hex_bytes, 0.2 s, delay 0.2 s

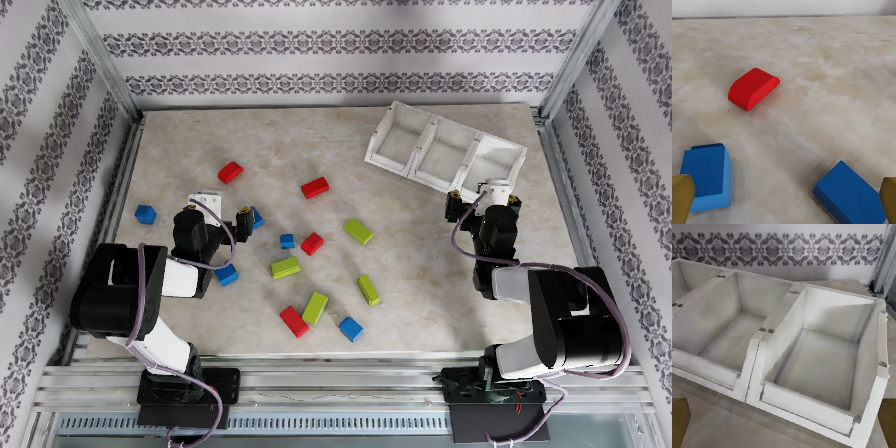R 310 837 545, 11 28 95, 99 -3 -11, 93. L -268 885 543, 13 39 91, 99 -4 -13, 93. Camera 960, -1 87 49, 100 1 0

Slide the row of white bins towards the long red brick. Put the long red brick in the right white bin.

82C7FA8E67CC66E88D69E82C90C8C274A69592E5B9
